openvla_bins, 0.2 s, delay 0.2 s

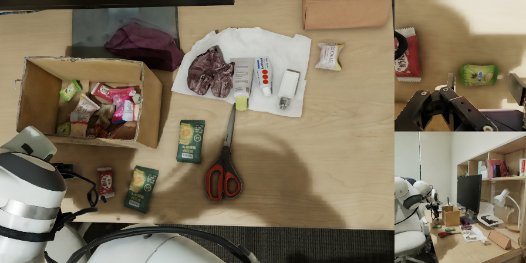R -291 87 896, 15 7 99, -99 8 15, 69. Camera 868, -15 -17 -97

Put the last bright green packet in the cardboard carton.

130 129 129 127 130 128 201
